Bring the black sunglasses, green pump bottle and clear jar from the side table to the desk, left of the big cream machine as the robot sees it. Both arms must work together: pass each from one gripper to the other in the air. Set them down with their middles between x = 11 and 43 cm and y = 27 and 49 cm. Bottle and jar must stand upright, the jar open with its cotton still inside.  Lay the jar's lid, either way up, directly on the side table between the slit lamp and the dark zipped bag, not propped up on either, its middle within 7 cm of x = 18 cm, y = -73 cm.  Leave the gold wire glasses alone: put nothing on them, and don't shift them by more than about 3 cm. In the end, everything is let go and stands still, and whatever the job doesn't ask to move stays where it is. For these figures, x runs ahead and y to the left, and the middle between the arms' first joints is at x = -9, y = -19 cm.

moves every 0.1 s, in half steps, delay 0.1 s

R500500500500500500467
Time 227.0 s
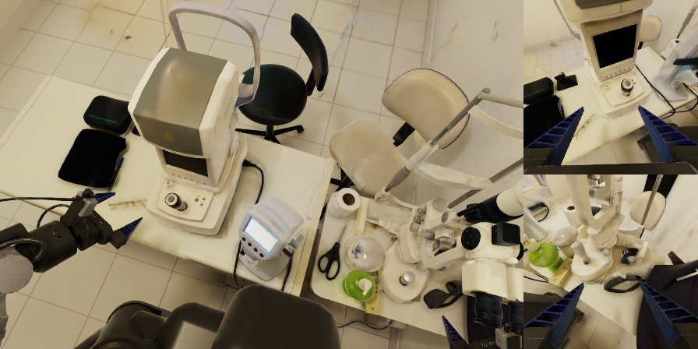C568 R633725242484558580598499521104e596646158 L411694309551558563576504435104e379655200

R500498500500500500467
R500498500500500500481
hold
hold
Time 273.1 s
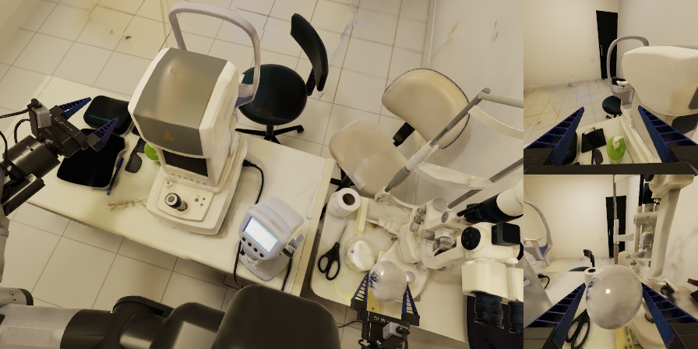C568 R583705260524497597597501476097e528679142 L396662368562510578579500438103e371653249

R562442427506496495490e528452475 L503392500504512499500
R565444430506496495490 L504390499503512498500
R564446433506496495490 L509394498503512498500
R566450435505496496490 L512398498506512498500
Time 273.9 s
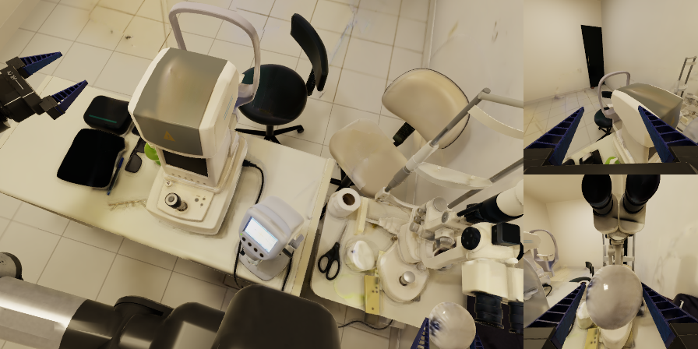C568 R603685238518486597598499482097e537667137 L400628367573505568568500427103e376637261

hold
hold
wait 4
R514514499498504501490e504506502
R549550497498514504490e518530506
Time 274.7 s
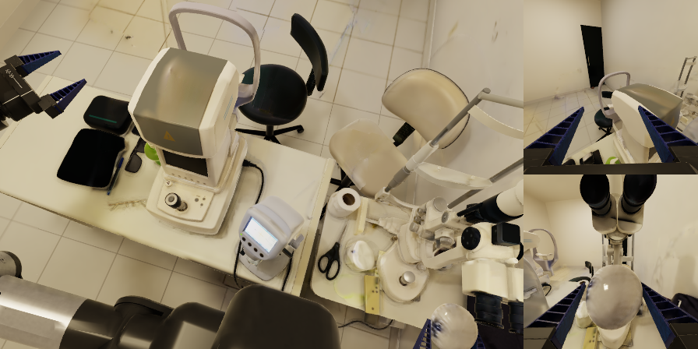C568 R605686238519487597598499480097e539669137 L399628367573505568568500427103e377636262

R587598500493522508490e538560516
R609644505489528512490e554582526
R613680517483528514490e564594541
R599700531477524516490e568594553
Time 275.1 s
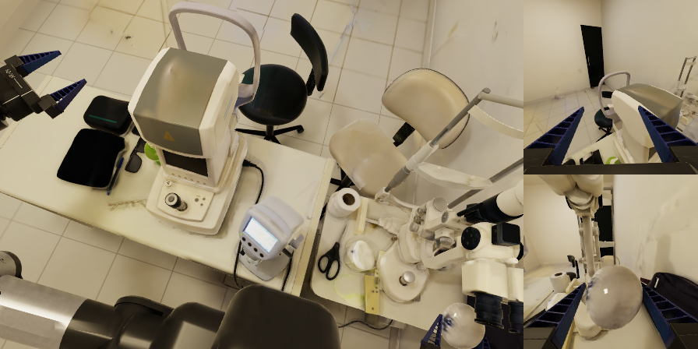C568 R626715238538498592592502462097e548682142 L399628367573505568568500427103e377636262

R578694540474520513490e566584560
R555674543473514511490e559570561
R537636540476508509490e545552553
R520580528485504504490e529530536
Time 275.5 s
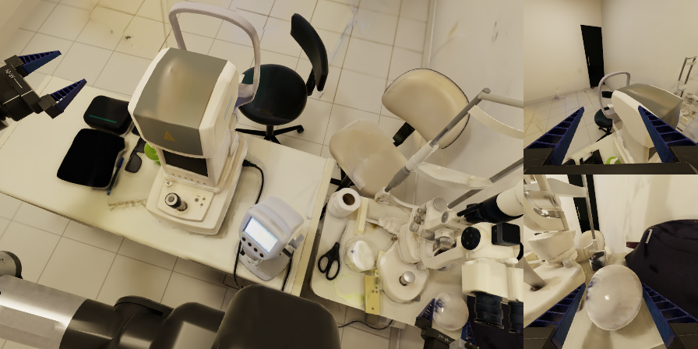C568 R640751246548519586587500451097e559695152 L399628367573505568568500427103e377636262

R504532515e512512516
R497508505
R497500505
R498500504
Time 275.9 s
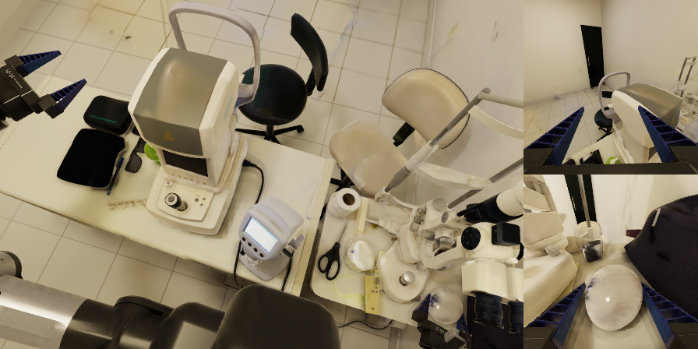C568 R641755247549521585587499450097e561698155 L399628367573505568568500427103e377636262

R497500505
R495500504
R497500502
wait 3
R498500501501500502514
R498498501501500502507
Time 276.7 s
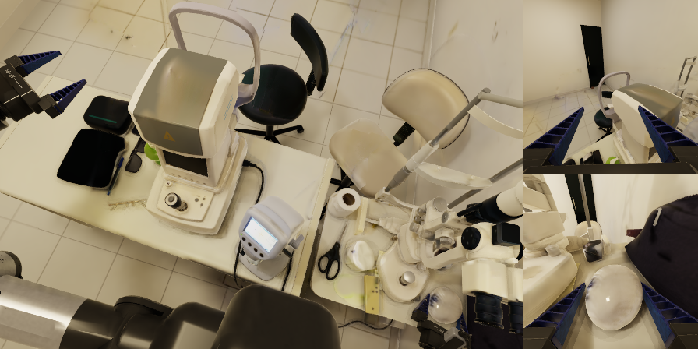C568 R641754247549521585587500450098e561698155 L399628367573505568568500427103e377636262

R500498500500500500505
hold
R498482494
R496462488
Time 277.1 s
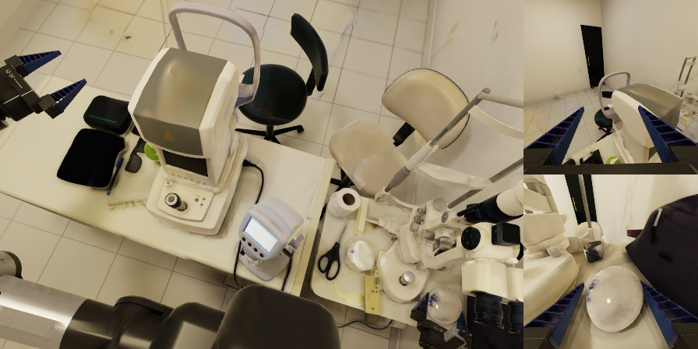C568 R640753247548521585587500450103e561696153 L399628367573505568568500427103e377636262

R483434472
R470416460500498497500
R444416471503492498500
R422424486503488498500
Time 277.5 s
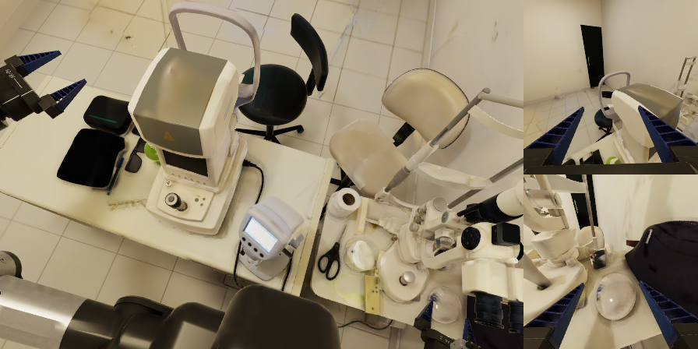C568 R633738242546520586588500453103e555686145 L399628367573505568568500427103e377636262

R411428494503488498500
R411430497503488498500
R410432500504486499500
R409434501504484499500
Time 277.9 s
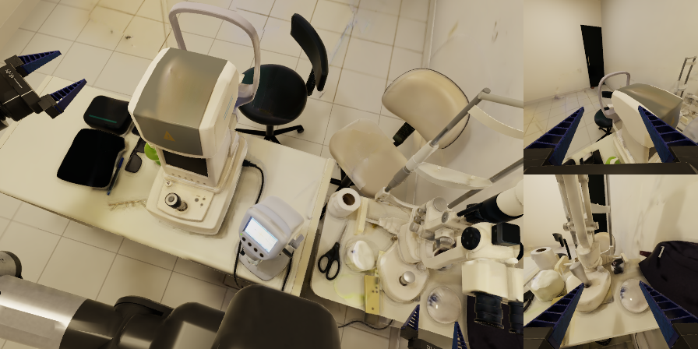C568 R614724241538517591592500461103e545674138 L399628367573505568568500427103e377636262

R412438501503486498500
R412440501503488498500
R433456502504490499500
R456472502503492500500
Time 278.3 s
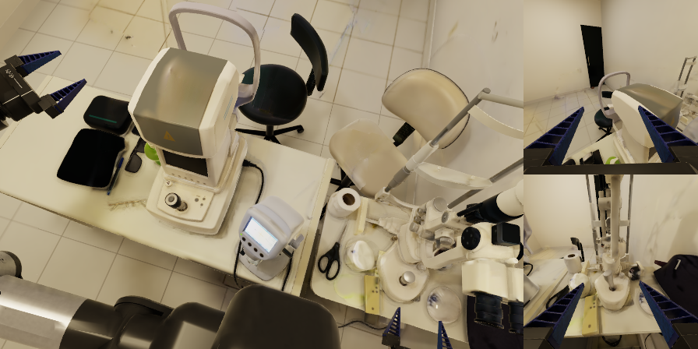C568 R597712242530513595595500470103e536664136 L399628367573505568568500427103e377636262

R479488499
R494496499
hold
hold
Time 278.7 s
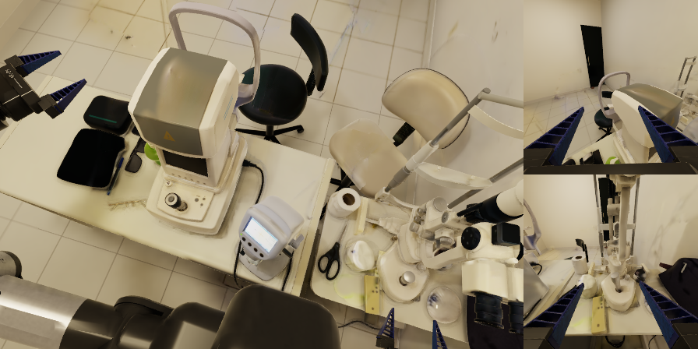C568 R595710242528513595596500472103e534663136 L399628367573505568568500427103e377636262

R495514507e498510501
R483550527497502502500e501544507
R464590554495500504500e504582517
R441604583497496502500e507604531
R423596600497492502500e508606539
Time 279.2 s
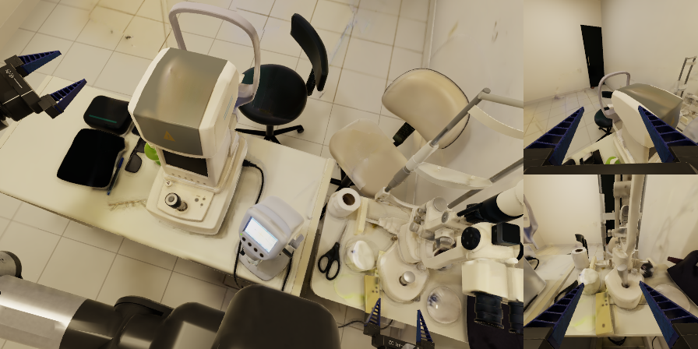C568 R588726252527516595596499472103e535674139 L399628367573505568568500427103e377636262

R419572598500488503500e510588541
R442540569501492502500e507556531
R474516528e503522513
R494504505
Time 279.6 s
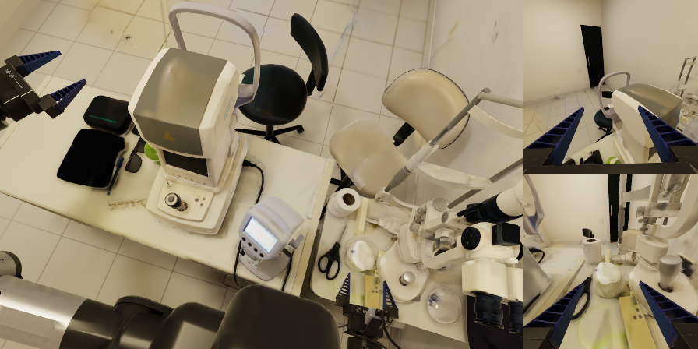C568 R576736266522517596597500478103e536688145 L399628367573505568568500427103e377636262

hold
hold
hold
R503508510e512510506
R510518538e532534521
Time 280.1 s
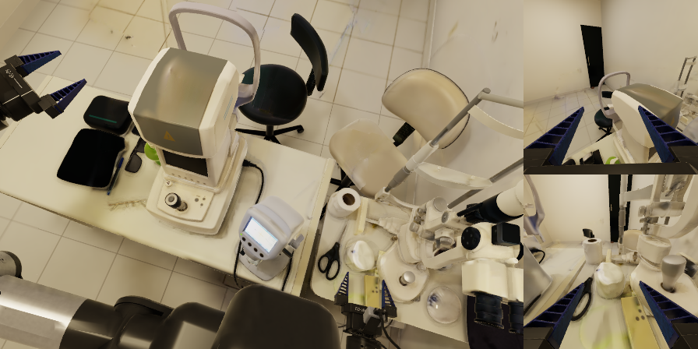C568 R576737267522517596597500477103e538690147 L399628367573505568568500427103e377636262

R513526571e550560540
R514524588e558568554
R515516586e555560556
R509508559e540538540
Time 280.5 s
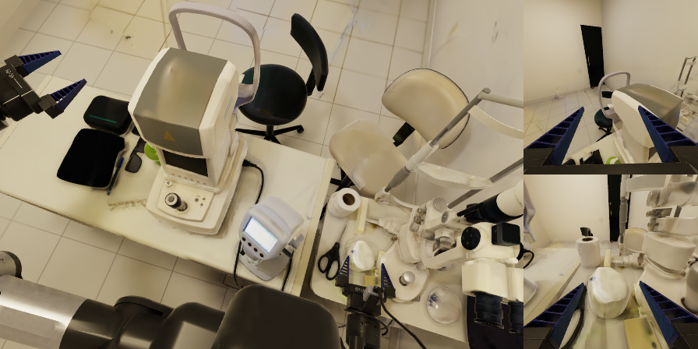C568 R580741282522517596597500477103e546699154 L399628367573505568568500427103e377636262

R503502526e519514518
R501502504
hold
hold
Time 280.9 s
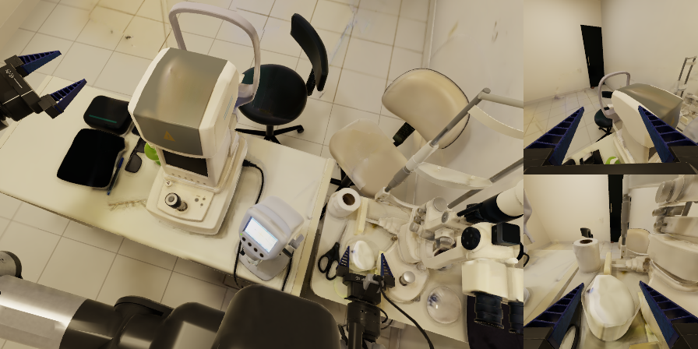C568 R580742286522517596597500478103e549703157 L399628367573505568568500427103e377636262

hold
R500500500500500500491
R500500500500500500491
R500500500500500500482
R500500500500500500482
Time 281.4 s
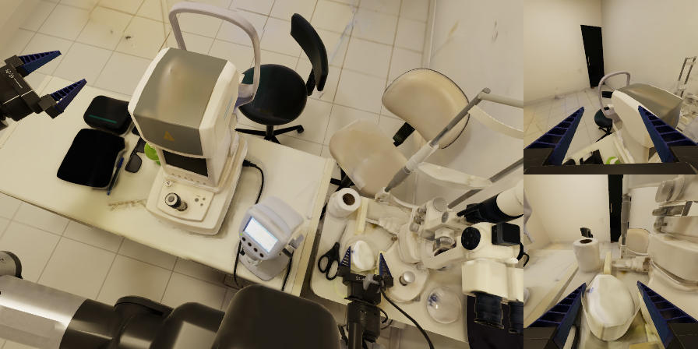C568 R580742286522517596597500478090e549703157 L399628367573505568568500427103e377636262

R500500500500500500482
R500500500500500500491
R500500500500500500491
R498480501500498500491
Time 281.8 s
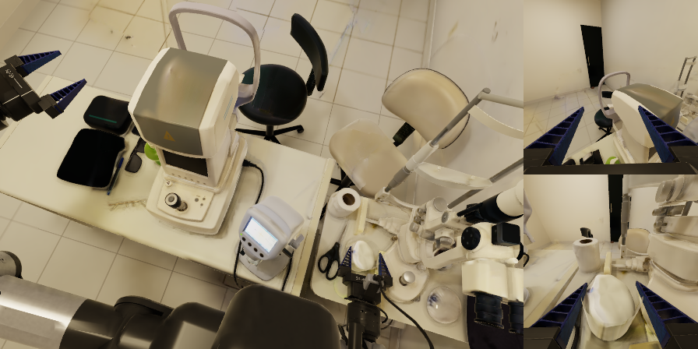C568 R580742286522517596597500478090e550703157 L399628367573505568568500427103e377636262

R498462501
R488426504506496498490
R478406505512494498490
R462398510520488497490
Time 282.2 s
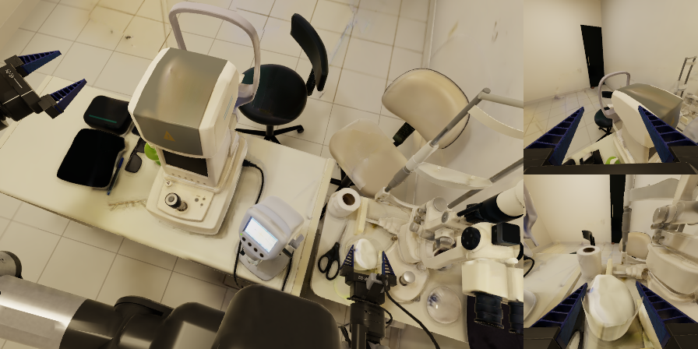C568 R578729286519514597598500480090e553700155 L399628367573505568568500427103e377636262

R454402513525482496490
R452410526524482498490
R450414537522482503490
R450416556516482508490
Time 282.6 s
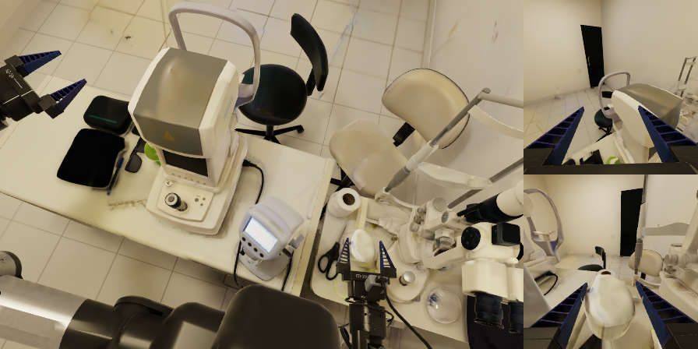C568 R569711292507497600600501493090e559700157 L399628367573505568568500427103e377636262

R454420567510484510490
R456420576509486511490
R458424579504488512490
R460426581503488513490
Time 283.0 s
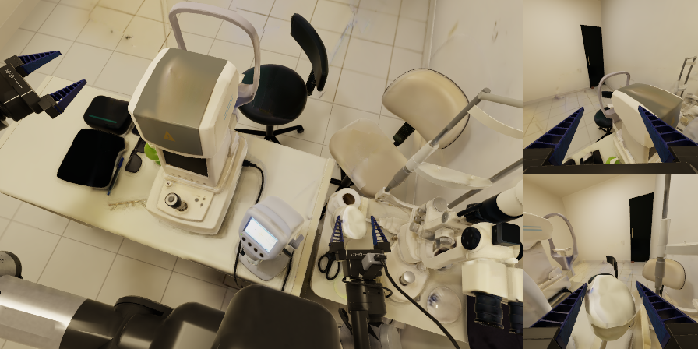C568 R561697307499494600599510502090e573705172 L399628367573505568568500427103e377636262

R461424582502488512490
R467432580499490511490
R470436578499490511490
R478454559499492508490
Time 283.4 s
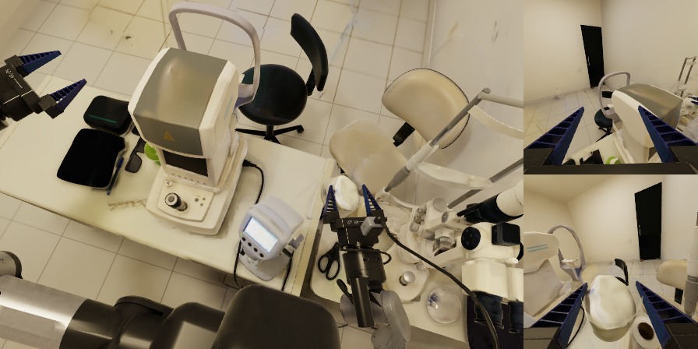C568 R554683324492495600597520509090e585707194 L399628367573505568568500427103e377636262

R486466540499496506490
R492486519
R497494505
hold
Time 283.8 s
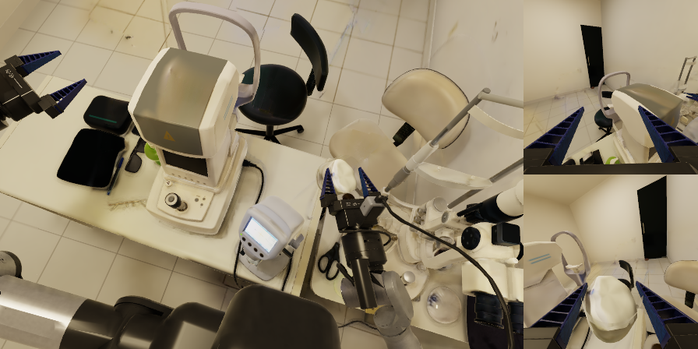C568 R553679329490495599597522511090e588706205 L399628367573505568568500427103e377636262

hold
hold
R498502501e501500502
R503504508496500498490e501500507
R510508515493500495490e498500517
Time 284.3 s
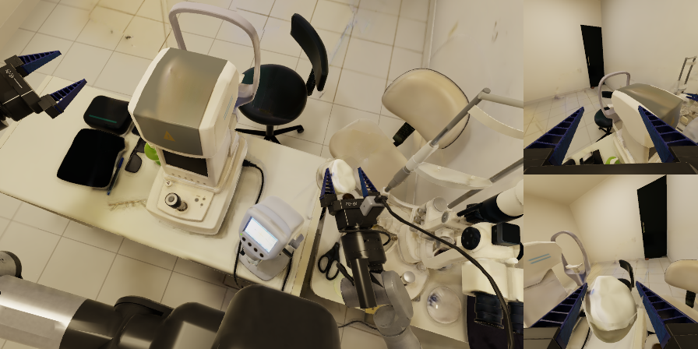C568 R552681329489497599597522511090e587706206 L399628367573505568568500427103e377636262

R517508525493502495490e497502522
R521514529491502495490e495502529
R520514535488500494490e493500536
R518514539488498494490e492500542
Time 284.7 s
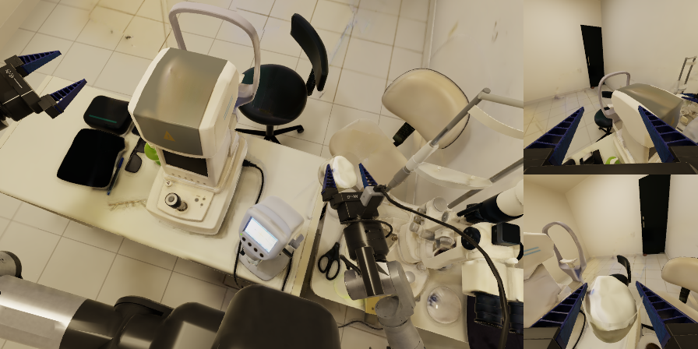C568 R555684335489505599598519510090e586706212 L399628367573505568568500427103e377636262

R511512540486494496490e492498547
R503512539485490494490e490496552
R493502539486486496490e488494556
R481498533488480497490e485490558
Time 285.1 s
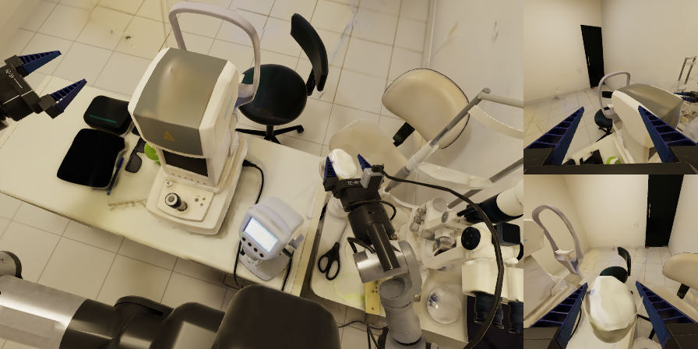C568 R554688343481518597597516516090e584705222 L399628367573505568568500427103e377636262

R468488528490474497490e484488557
R455478523493470501490e482484561
R444464516498464501490e481482559
R434454507501460502490e479480557
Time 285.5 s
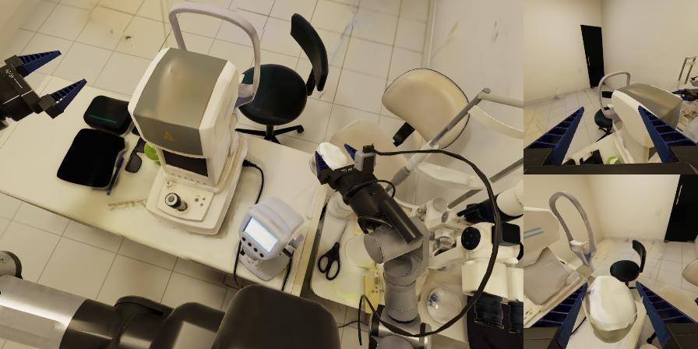C568 R543684347458523588591516539090e580703234 L399628367573505568568500427103e377636262

R429440498507458505490e478476556
R425426486515454506490e477476554
R427420476518454506490e476474550
R431414468522454508490e477472549
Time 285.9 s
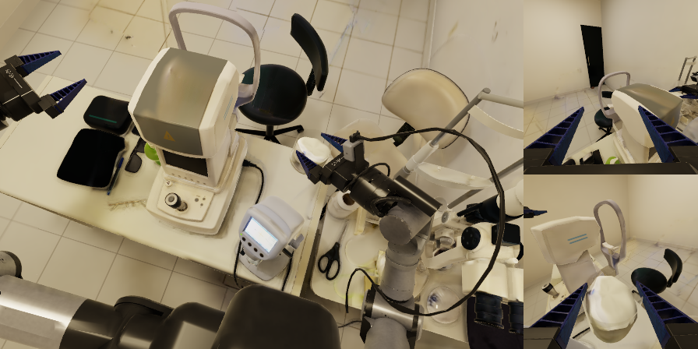C568 R526670343429514569571513569090e575698245 L399628367573505568568500427103e377636262

R438408460526456510490e478472543
R448410457526460513490e479474537
R455412454526464513490e479474535
R467420455524468511490e482476529
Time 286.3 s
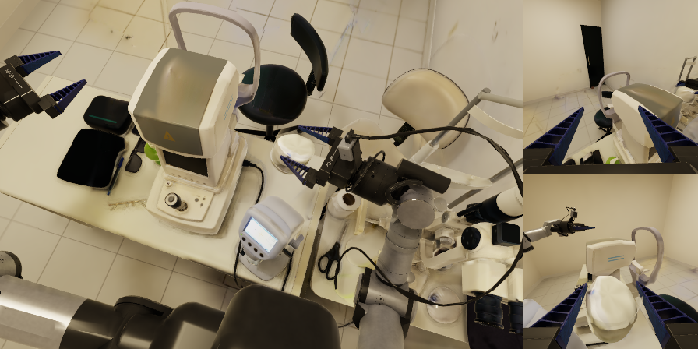C568 R514652334411496545545502589090e571693253 L399628367573505568568500427103e377636262

R475430459524474511490e483480524
R484444467520480509490e487486518
R490460475513486507490e490488513
R496476485509492505490e495494507
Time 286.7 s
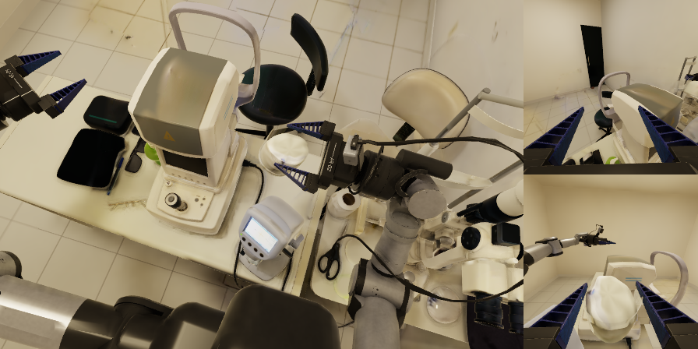C568 R509640326405485528530491595090e568690257 L399628367573505568568500427103e377636262

R498490494e500498503
hold
hold
hold
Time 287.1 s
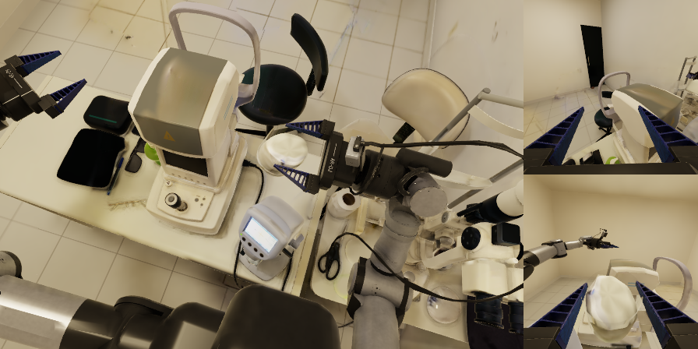C568 R509639325405483527529489595090e568689257 L399628367573505568568500427103e378634263

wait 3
L524492498499504506500e504492502
L593474495499518518500e516468513
L683462482501538533500e536440530
L752474457498552545500e556422542
L790508425492562555500e576418550
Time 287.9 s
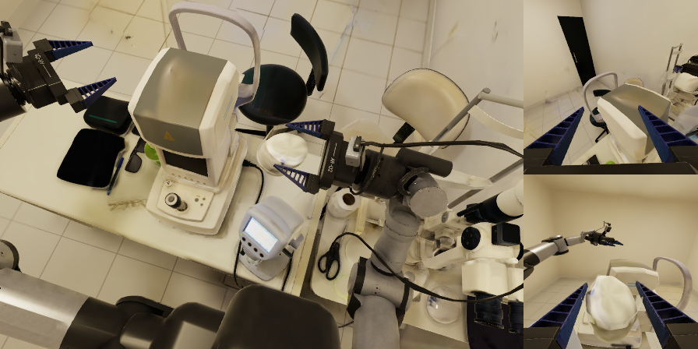C568 R509639325405483527529489595090e568689257 L433623363584524550548512413103e385625268

L795542392493568559500e592422554
L767582369493566559500e598440555
L713600363493560552500e591458547
L652588376494548541500e577474539
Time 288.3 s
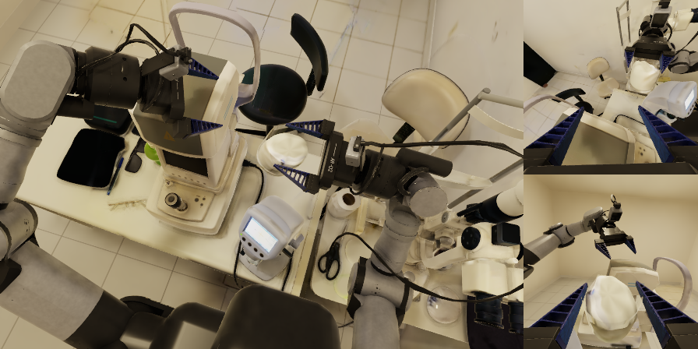C568 R509639325405483527529489595090e568689257 L489636338579560508496518402103e401612277

L583560421496528524500e546488522
L529524466499512508500e517496509
L503506495
hold
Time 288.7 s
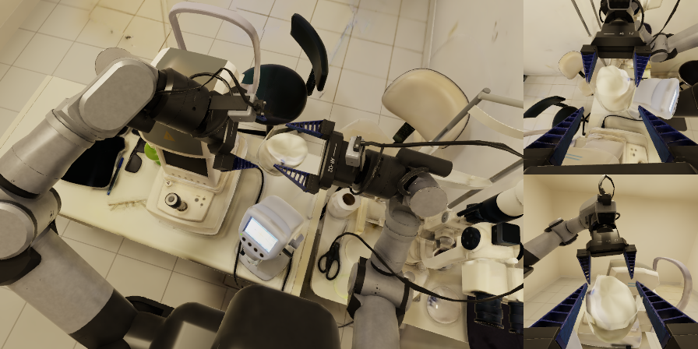C568 R509639325405483527529489595090e568689257 L499643328573569498482515403103e411609282

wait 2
L528516493496508501500e524496511
L578546479492520503500e571488525
L585556478492520506500e580488526
L538532493497508505500e540494512
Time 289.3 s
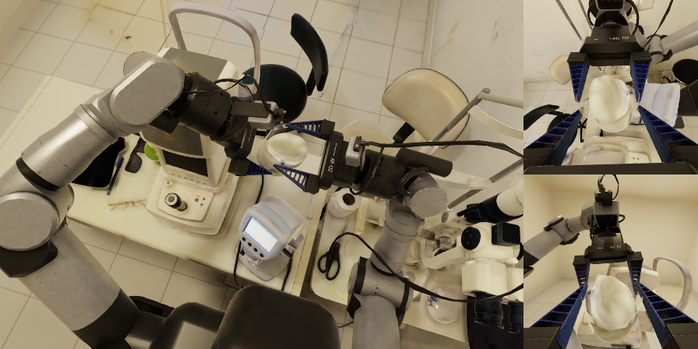C568 R509639325405483527529489595090e568689257 L512650324570570486470511405103e418608284

L505506503
hold
hold
hold
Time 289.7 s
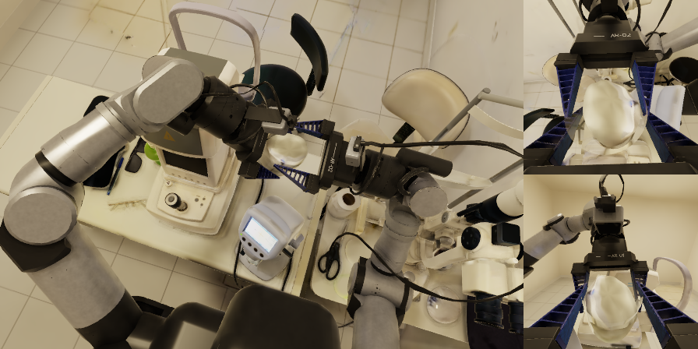C568 R509639325405483527529489595090e568689257 L512651324569571486470510405103e422608285

L501498502500500497460
L500498503502500499460
L498500501500500500460
L500500500500500500460
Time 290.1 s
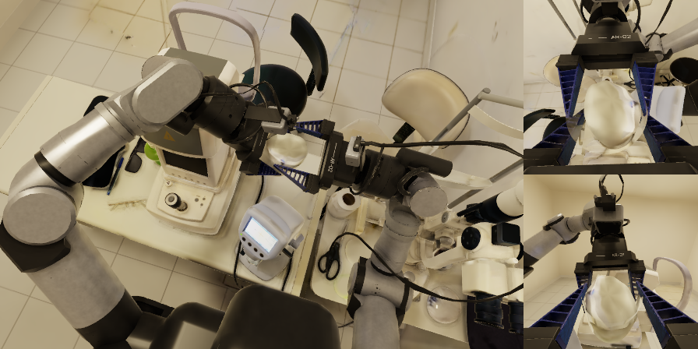C568 R509639325405483527529489595090e568689257 L512651324570570486470511405089e421608285

L500500500500500500460
hold
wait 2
R502500499500500500514
R502498499500500500514
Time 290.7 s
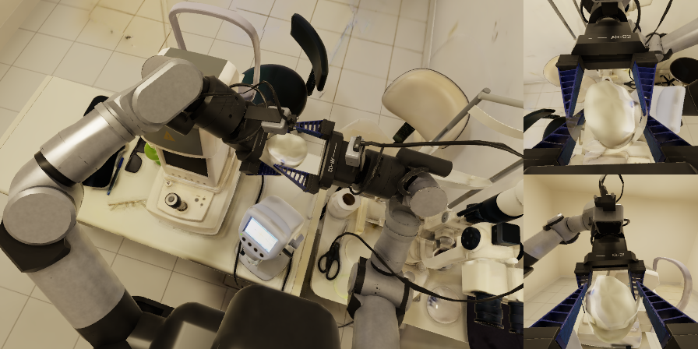C568 R509639325405483527529489595093e568689257 L512651325570570486470511405089e421608285

R501498502500500500510
hold
hold
hold
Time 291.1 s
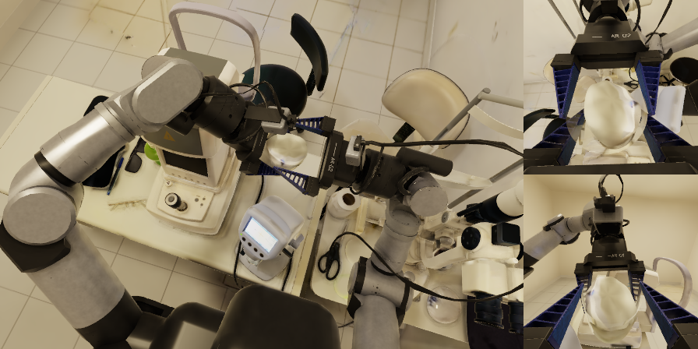C568 R509638325405483527529489595103e568689258 L512651325570570486470511405089e420608285

hold
L494494502500498500490e495500497
L480482511503494498490e481500492
L461462521508490494490e462500484
L444444526511484491490e446504477
L425430531513480487490e432508470
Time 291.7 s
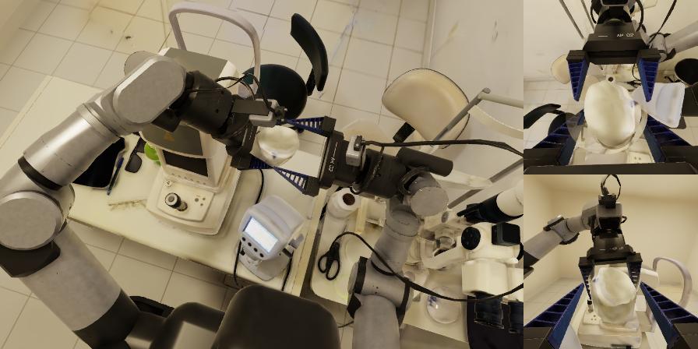C568 R509638325405483527529489595103e568689258 L504644329573568496479516403089e413609282

L408420532516478485490e420516461
L388418533515472483490e414526456
L374414531517468479490e409538450
L360418530517464476490e410550444
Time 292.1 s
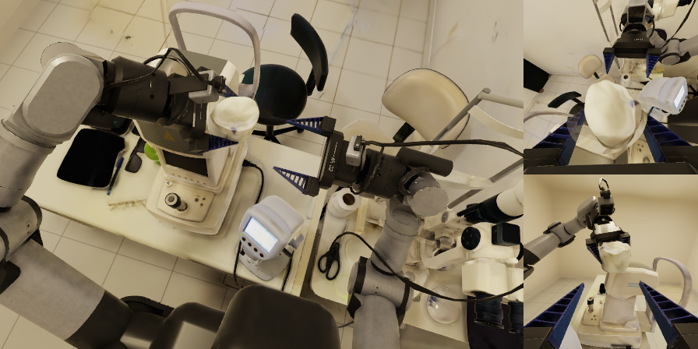C568 R509638325405483527529489595103e568689258 L480628337579558519503528404089e396615273

L351424522517462473490e413564442
L340436515516462472490e420576441
L335448508513460469490e431586442
L334466507511458468490e442594446
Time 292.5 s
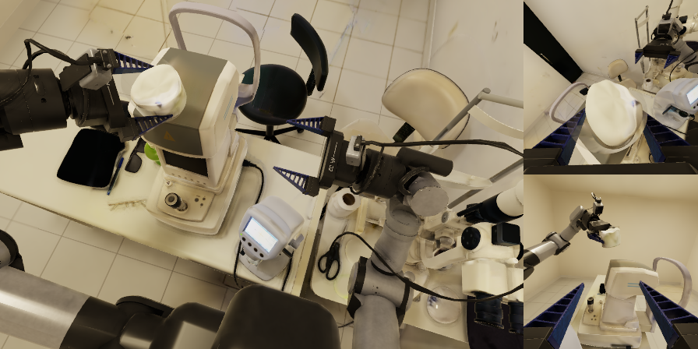C568 R509638325405483527529489595103e568689258 L445614342578538549539533414089e380630261

L339480500509460467490e457598452
L347494494507462467490e468600457
L359508490505466468490e480596462
L376516489503470469490e489588467
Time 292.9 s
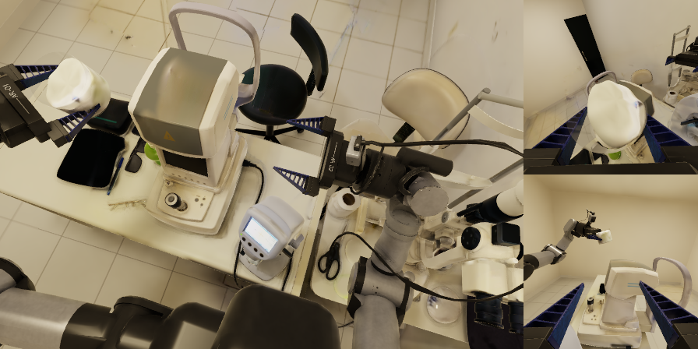C568 R509638325405483527529489595103e568689258 L412614342567517572569523431089e372649252

L393522488502472470490e497578474
L416522488503478478490e502564480
L441520491500486484490e503546488
L468510495500492490490e502526493
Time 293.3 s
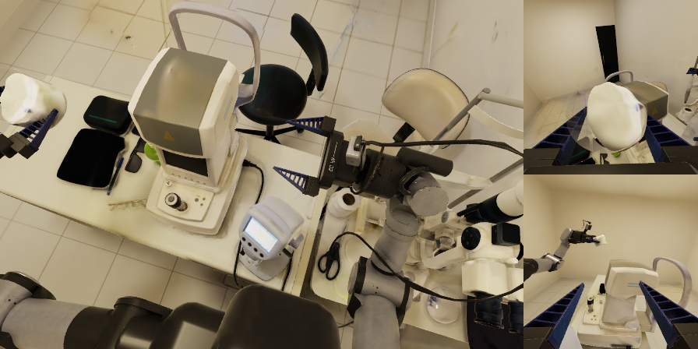C568 R509638325405483527529489595103e568689258 L393619340556507583582510444089e371663247

L488502497e500512497
hold
hold
hold
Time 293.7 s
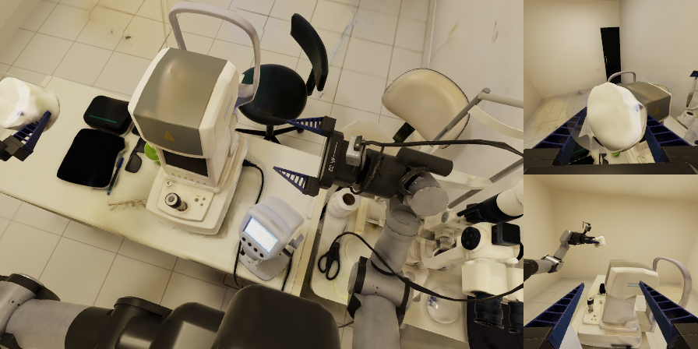C568 R509638325405483527529489595103e568689258 L391620340555506584583508445089e371665246

hold
L498506504e500504500
L492526516e503510500
L484554531496500498490e503518500
L475584546492500496490e506526501
L472612555490498497490e508534501
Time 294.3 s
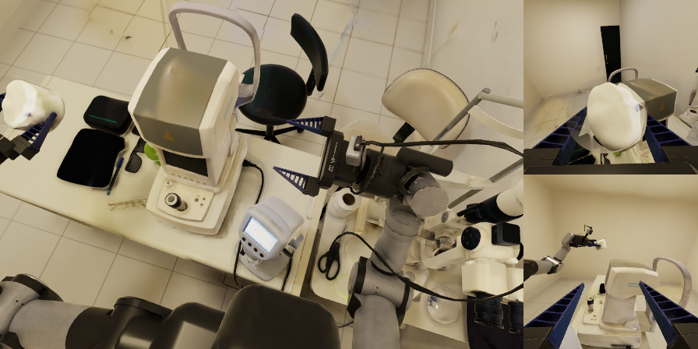C568 R509638325405483527529489595103e568689258 L388630345555507583583508445089e372669246

L471642559489498496490e510542500
L475668558488498497490e513546500
L480694552484498500490e517548499
L492710542483500501490e520550499
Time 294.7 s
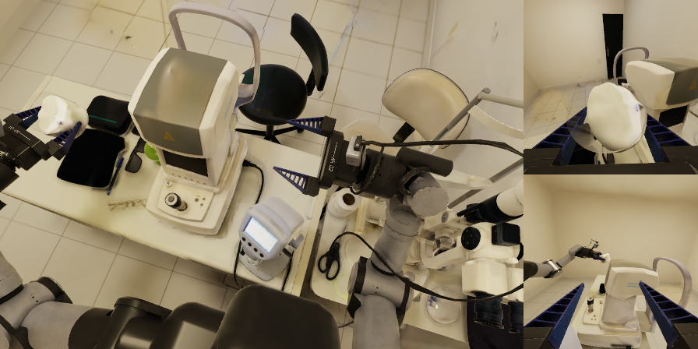C568 R509638325405483527529489595103e568689258 L383664357554514583584504445089e375678246

L504722527481498502490e523550500
L517728512481500505490e526552497
L530726496481502508490e526548500
L538714483481504508490e527544499
